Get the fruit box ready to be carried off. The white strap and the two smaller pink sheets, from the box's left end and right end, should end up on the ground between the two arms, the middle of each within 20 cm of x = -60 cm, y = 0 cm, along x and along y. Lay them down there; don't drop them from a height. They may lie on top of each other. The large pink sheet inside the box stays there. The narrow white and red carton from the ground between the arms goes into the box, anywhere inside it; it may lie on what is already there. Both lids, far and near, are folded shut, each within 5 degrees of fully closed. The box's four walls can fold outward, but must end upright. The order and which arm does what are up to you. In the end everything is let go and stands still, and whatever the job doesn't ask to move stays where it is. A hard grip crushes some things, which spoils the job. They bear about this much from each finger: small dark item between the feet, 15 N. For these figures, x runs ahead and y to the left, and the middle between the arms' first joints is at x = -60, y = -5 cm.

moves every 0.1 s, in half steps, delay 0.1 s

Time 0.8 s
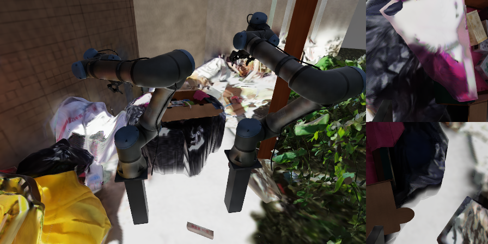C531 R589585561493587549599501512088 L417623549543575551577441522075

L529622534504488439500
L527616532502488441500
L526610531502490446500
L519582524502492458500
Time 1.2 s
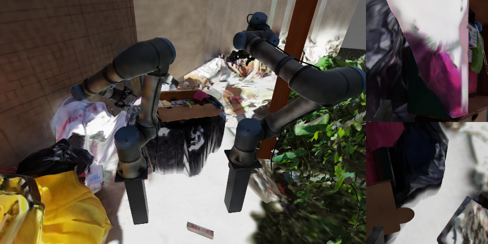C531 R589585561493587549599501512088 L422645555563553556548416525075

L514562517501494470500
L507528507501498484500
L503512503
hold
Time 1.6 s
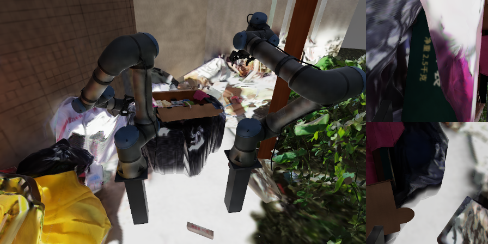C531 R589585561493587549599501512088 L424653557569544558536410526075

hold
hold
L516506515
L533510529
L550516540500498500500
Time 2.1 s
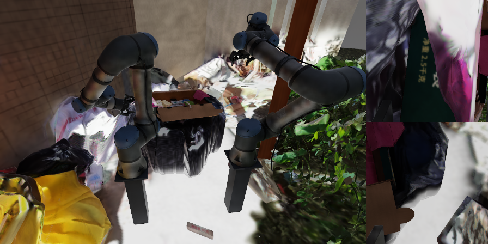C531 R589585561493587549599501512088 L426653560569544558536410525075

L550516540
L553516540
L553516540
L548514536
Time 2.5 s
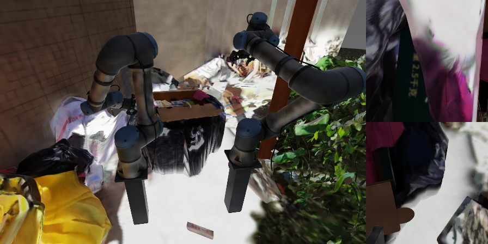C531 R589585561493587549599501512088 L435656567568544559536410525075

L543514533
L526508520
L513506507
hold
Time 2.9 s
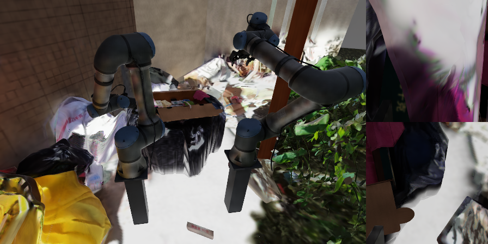C531 R589585561493587549599501512088 L440658572568544559536410526075

hold
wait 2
L501484499499500501460
L500466500499500501460
L500450500500500503460
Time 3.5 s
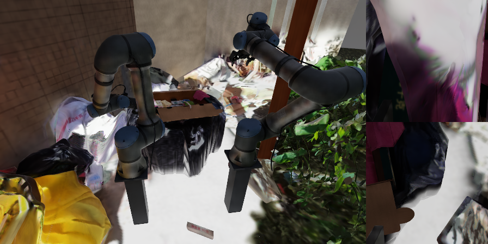C531 R589585561493587549599501512088 L441655571568545558536411526060

L500450500501500501460
L501450499500500500460
L501452499500500500466
L500446497500498500475
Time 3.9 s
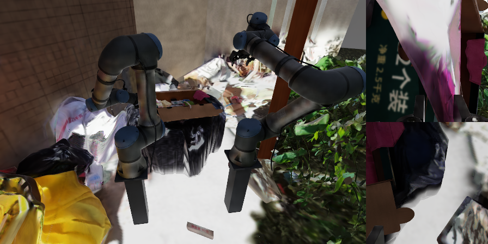C531 R589585561493587549599501512088 L441647571568545558536411526010

L501444496501498501490
L503426491501498501490
L507412487501496501490
L510400482
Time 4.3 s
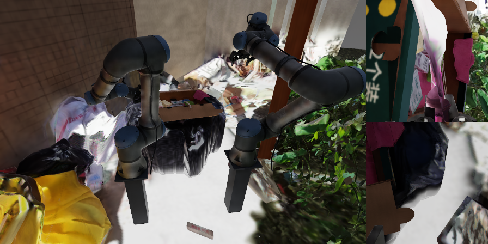C531 R589585561493587549599501512088 L442634570567545559536411526010

L511402480500494500490
L510416484
L507432487500496500490
L503462494
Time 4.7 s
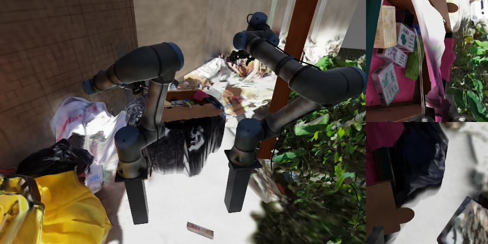C531 R589585561493587549599501512088 L444619566565545561535411528010

L500482497
hold
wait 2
L524494481497496503490
L548490460493492504490
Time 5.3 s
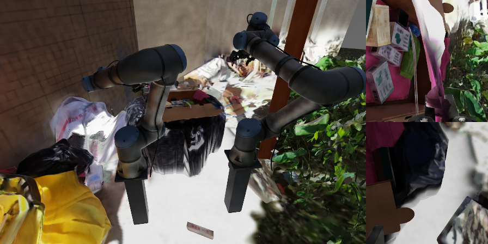C531 R589585561493587549599501512088 L445616565565545562535411528010

L585484427486486509490
L602480413482482510490
L619478401479480513490
L619478401479482513490
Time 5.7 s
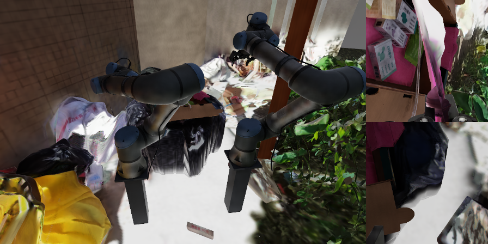C531 R589585561493587549599501512088 L462613551555555563537417541010

L619478398480482512490
L618478400480482512490
L618480400480480512490
L618478400479482513490
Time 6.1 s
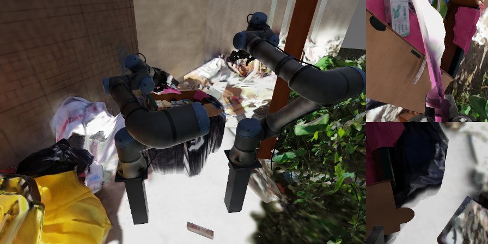C531 R589585561493587549599501512088 L484609532543567560538426556010

L616484398480480512490
L619494398480478512490
L613524401480474512490
L609548405480472512490
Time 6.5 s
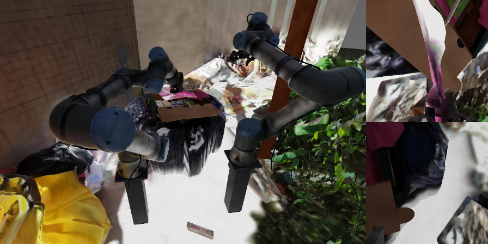C531 R589585561493587549599501512088 L506608513529578556534437570010

L590588420480470509490
L576612431485468507490
L546640453487468504490
L531650466490470504490
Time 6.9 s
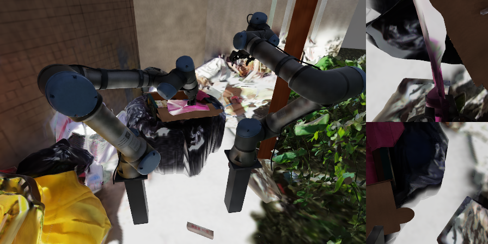C531 R589585561493587549599501512088 L520627500514585552521447582010

L511658483493474501490
L505658486496476501490
L497660492496476501490
L496658493496476501490
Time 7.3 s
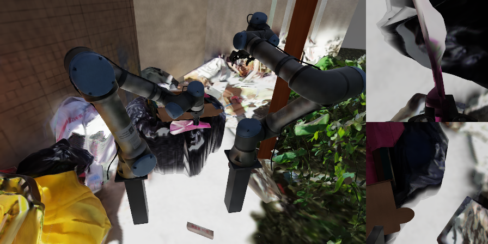C531 R589585561493587549599501512088 L522656498505587550508450586010

L491660497497478500490
L487658499499480501490
L483658503500482503490
L480658506501482501490
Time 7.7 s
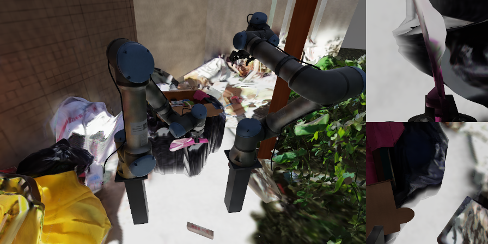C531 R589585561493587549599501512088 L520685498498587549496451587010

L476660507501484501490
L473658510501484501490
L470656513503484503490
L469654517504484501490
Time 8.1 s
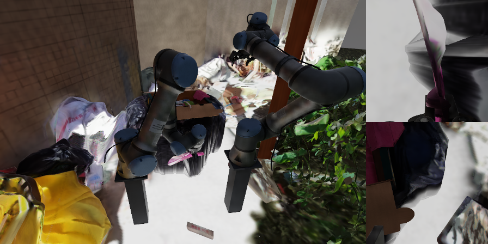C531 R589585561493587549599501512088 L516714500492586550488450586010

L468654516506486500490
L466654517506486500490
L468654513504486501490
L469654512504486501490
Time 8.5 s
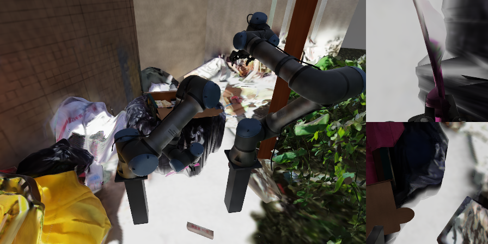C531 R589585561493587549599501512088 L510742503487585552480447582010

L476642490504490501490
L480628475504490501490
L491602452503494500490
L495588442503494500490
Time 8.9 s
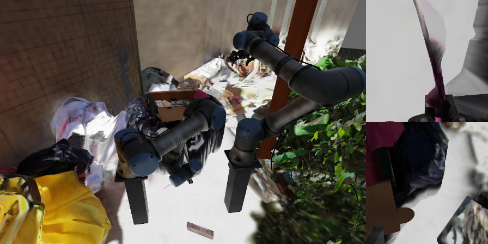C531 R589585561493587549599501512088 L507766499484583553475445580010

L501574428
L502570424503496503490
L503564419
L505562418504496501490
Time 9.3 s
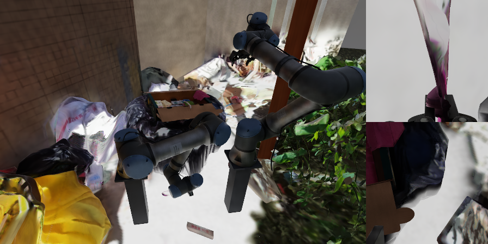C531 R589585561493587549599501512088 L507779486482582554474443578010

L503554428
L504546439
L501526467
L500510486
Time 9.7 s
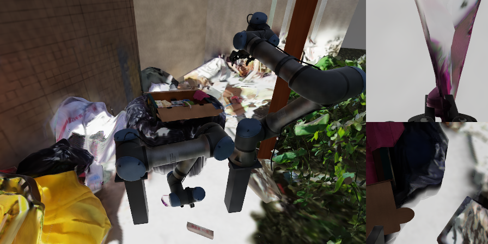C531 R589585561493587549599501512088 L508788474481582554473442577010

hold
hold
L499500501500500500540
L499500501500500500540
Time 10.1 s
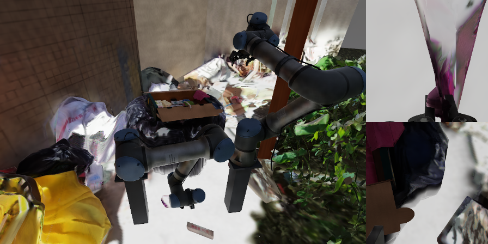C531 R589585561493587549599501512088 L508788474481582554473442577010

L497500500500500500540
L499500499500500500530
L499500499500500500518
L500500500500500500506
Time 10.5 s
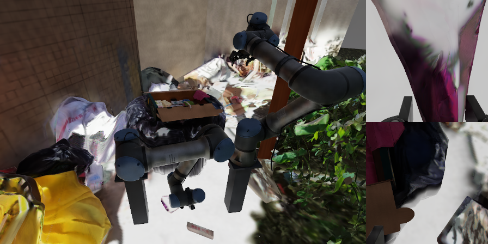C531 R589585561493587549599501512088 L508788474481582554473442577050

hold
hold
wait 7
L507474482
L512448465
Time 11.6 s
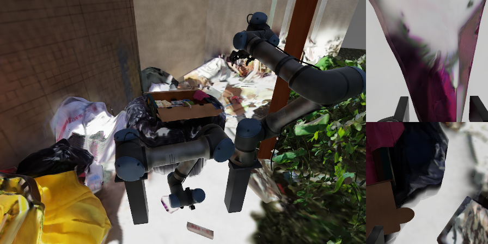C531 R589585561493587549599501512088 L508787474481582554473442577050

L521412456500502500500
L522396460497506500500
L522372488492514500500
L521358512487522499500
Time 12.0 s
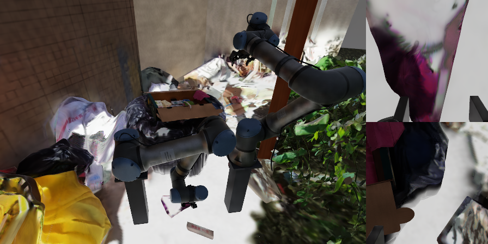C531 R589585561493587549599501512088 L511769467483583553476444579050

L519348535484528499500
L519348538484530499500
L519348541484530499500
L519348541484528499500
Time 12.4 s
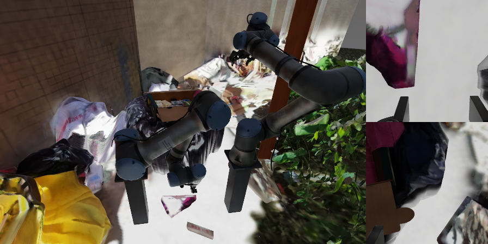C531 R589585561493587549599501512088 L514741473492588547492453588050

L516346541484530499500
L515346542484530499500
L513348547484534502500
L513350549486534503500
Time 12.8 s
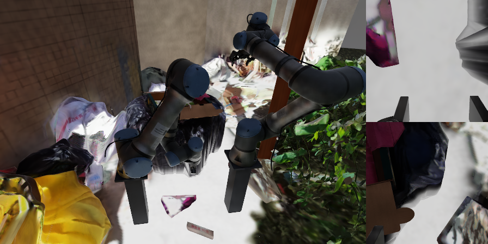C531 R589585561493587549599501512088 L517713481500593538509462592050

L509352556487538507500
L506352559487540510500
L506352568487546513500
L505354569489548514500
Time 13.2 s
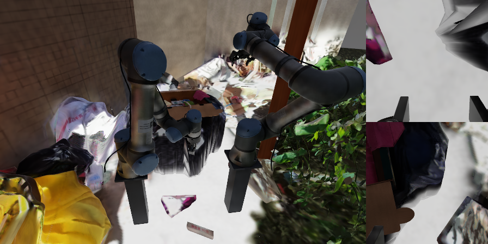C531 R589585561493587549599501512088 L518686492503596529535472589050

L499358575490552518500
L497360578492552520500
L495366588492556523500
L495372593492556523500
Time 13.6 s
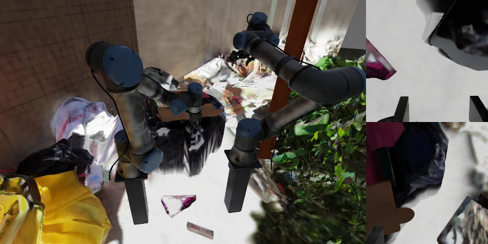C531 R589585561493587549599501512088 L518661506499598522566484573050

L494386609492556520500
L494396620490552518500
L493420636490548516500
L495434643490546516500
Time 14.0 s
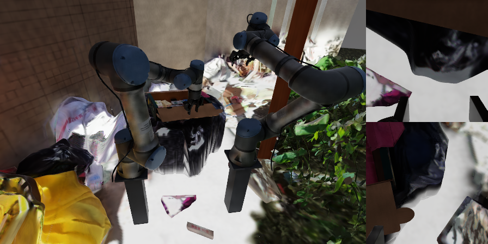C531 R589585561493587549599501512088 L517642527494598517588498547050

L493460650490540510500
L496472653490536507500
L496492656490528504500
L496500658490526504500
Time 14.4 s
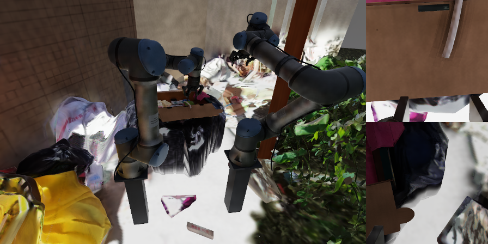C531 R589585561493587549599501512088 L516636555492599513597505524050

L496506653489524503500
L496506647490524502500
L497504615493518501500
L497502586496514501500
